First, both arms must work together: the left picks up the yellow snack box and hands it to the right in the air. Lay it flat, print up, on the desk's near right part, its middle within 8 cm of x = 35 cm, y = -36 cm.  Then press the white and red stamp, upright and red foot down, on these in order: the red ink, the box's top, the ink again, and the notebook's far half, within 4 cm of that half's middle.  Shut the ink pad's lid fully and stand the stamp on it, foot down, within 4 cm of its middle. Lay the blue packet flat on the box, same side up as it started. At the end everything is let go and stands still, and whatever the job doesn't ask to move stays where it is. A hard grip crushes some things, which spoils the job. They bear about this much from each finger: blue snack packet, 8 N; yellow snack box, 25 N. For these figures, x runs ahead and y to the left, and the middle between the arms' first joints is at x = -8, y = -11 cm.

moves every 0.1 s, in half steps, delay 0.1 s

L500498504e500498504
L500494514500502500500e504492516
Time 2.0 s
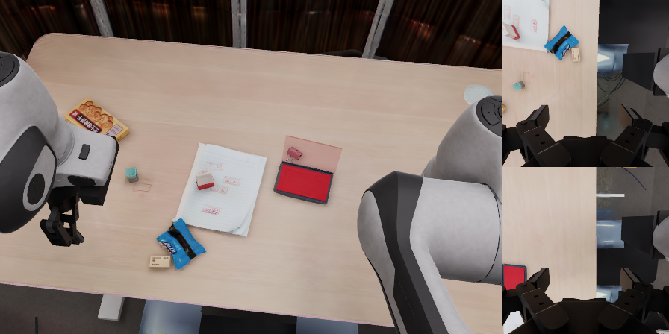C561 R560674313498600495488495401085e549585199 L435672327501600498490498401085e424585212

L497488530498504500500e508484535
L495482549496506498500e510476557
L493480565494508499500e515472577
L492478577494510497500e514472589
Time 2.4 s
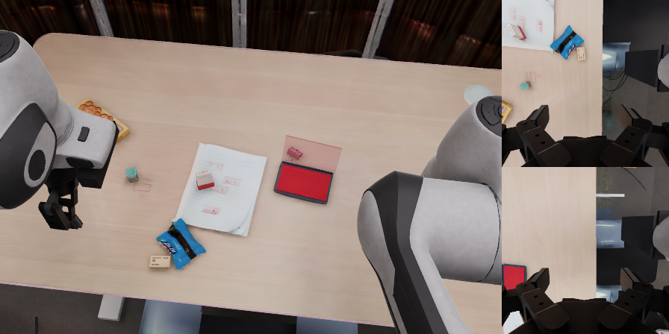C561 R560674313498600495488495401085e549585199 L434668336501600496486496401085e425582221

L490482590494512497500e513476603
L487486600494514497500e513480615
L484496610493514495500e510488628
L481506619493516493500e505498638
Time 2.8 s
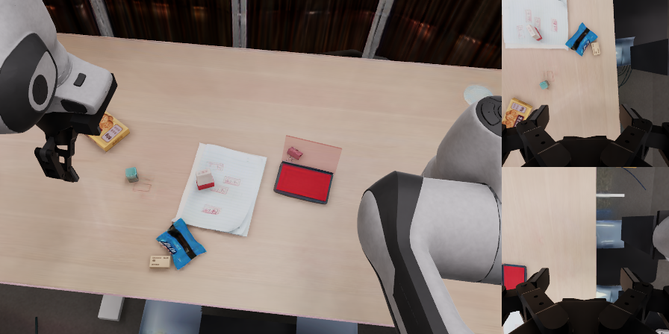C561 R560674313498600495488495401085e549585199 L431666356503600492476493403085e427579243

L476518625493516493500e498512645
L472530630493518493500e492526650
L470542628493518491500e486540650
L464556625493518489500e482554647
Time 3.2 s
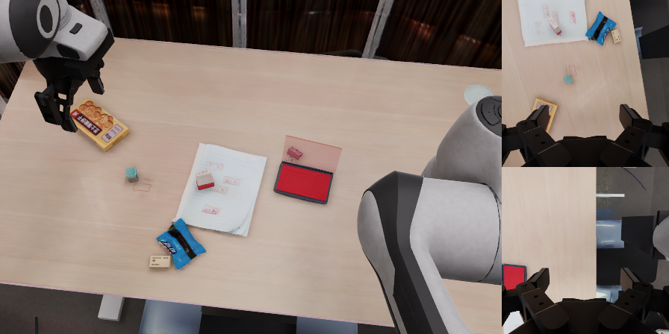C561 R560674313498600495488495401085e549585199 L425673381506599488464491407085e426583272

L459570619495518489500e475568640
L458582611495516489500e470580630
L459590601494516487500e467592618
L453594588496516486500e466598606
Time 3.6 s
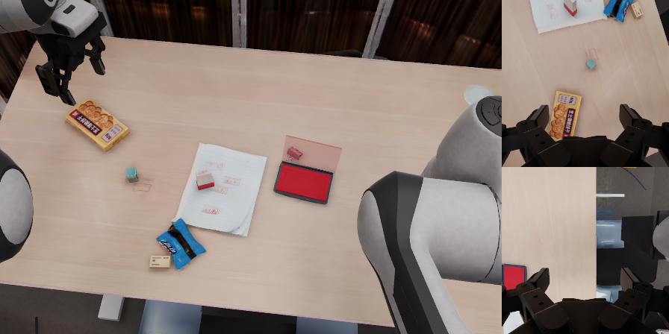C561 R560674313498600495488495401085e549585199 L416690404513598483452491413085e421598298

L454598578498514486500e466602590
L459600563499512488500e466602576
L459598551499512488500e467604564
L462590538499512488500e469598550
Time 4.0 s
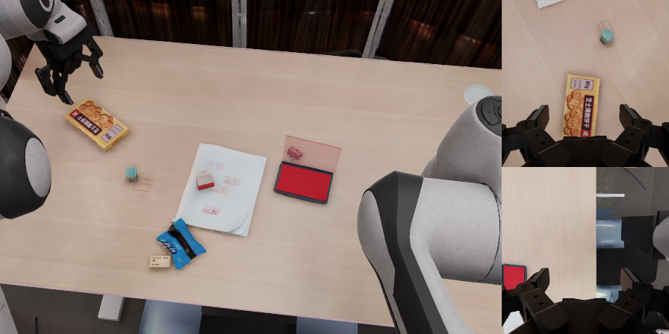C561 R560674313498600495488495401085e549585199 L407712417519596481443495418085e414618314

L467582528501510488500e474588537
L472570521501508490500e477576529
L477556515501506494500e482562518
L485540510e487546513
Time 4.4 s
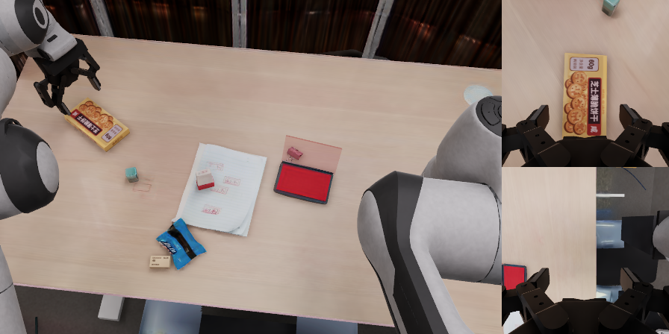C561 R560674313498600495488495401085e549585199 L401726421524595480438499421085e410632320

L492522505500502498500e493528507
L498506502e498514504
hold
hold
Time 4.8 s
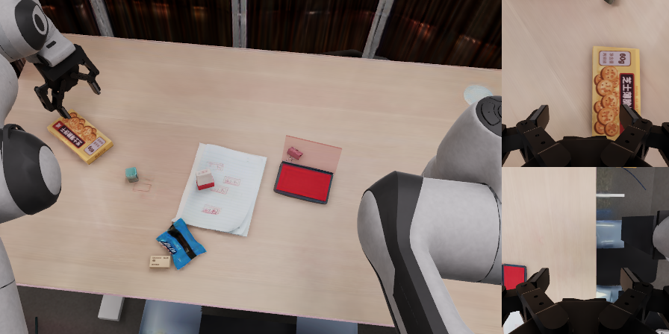C561 R560674313498600495488495401085e549585199 L400730422525595480438500422085e408637322

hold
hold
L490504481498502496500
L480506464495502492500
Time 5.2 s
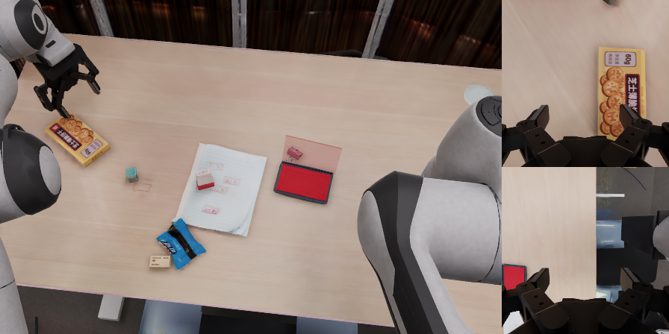C561 R560674313498600495488495401085e549585199 L400730421525594479437500422085e408637321

L483504472495500494500
L485500477498500496500
L496500478498502496500
L491502471495502494500
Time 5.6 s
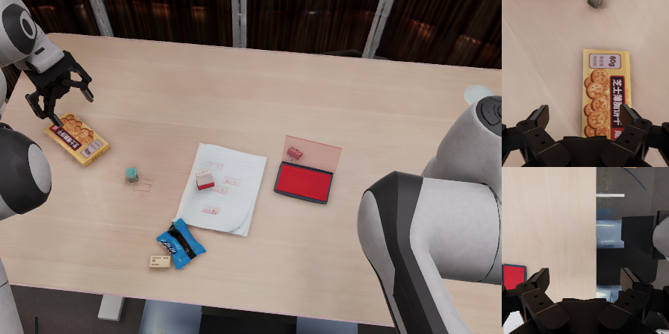C561 R560674313498600495488495401085e549585199 L396731416528593476437500423085e406635320

L488500483
L495500489
L499500488500502498500
L494502485
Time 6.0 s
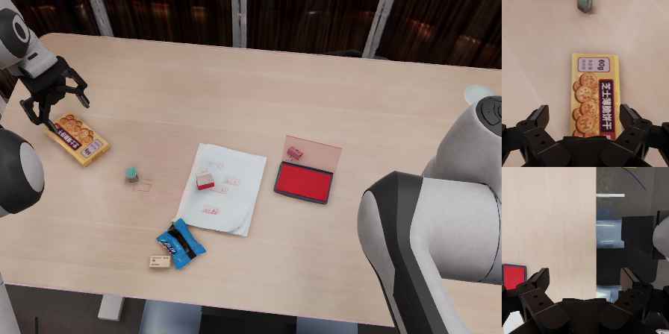C561 R560674313498600495488495401085e549585199 L394731411530592474436500423085e404633319

L491502487498500496500
L495502489
L497500488
L497500490500502498500
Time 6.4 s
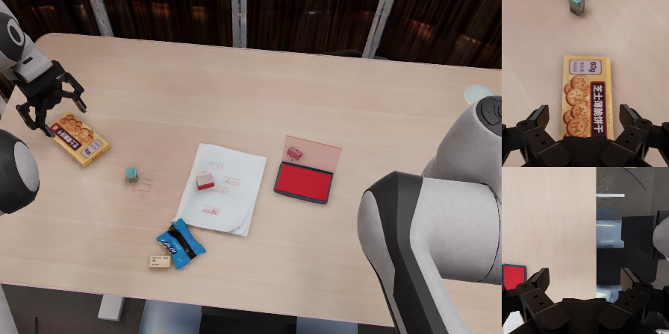C561 R560674313498600495488495401085e549585199 L393732409532591473436500423085e404632318

L499498494
hold
hold
hold
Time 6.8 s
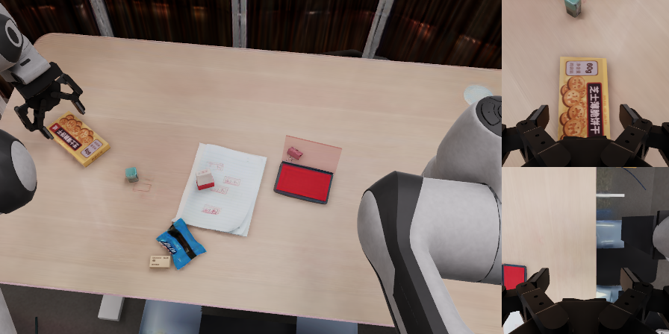C561 R560674313498600495488495401085e549585199 L393732408532591473435500424085e403632318

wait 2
L498516502
L498534502
L498546502
L500542502
L500524502
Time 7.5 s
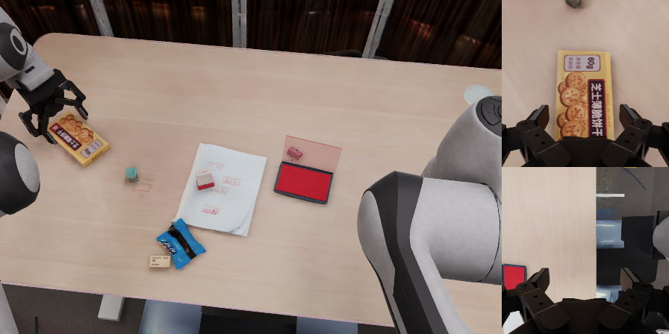C561 R560674313498600495488495401085e549585199 L393739408533590472435500424085e403635319

L498516502
L498508502500500502485
L498504500500500500485
L500500500500500500488
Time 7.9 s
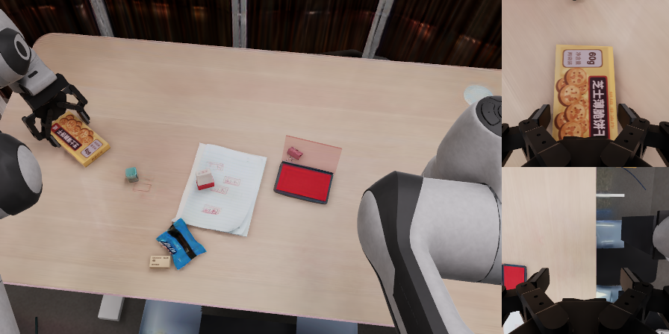C561 R560674313498600495488495401085e549585199 L392741408533590473435500424072e403637320

hold
hold
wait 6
L500488500
L500476500
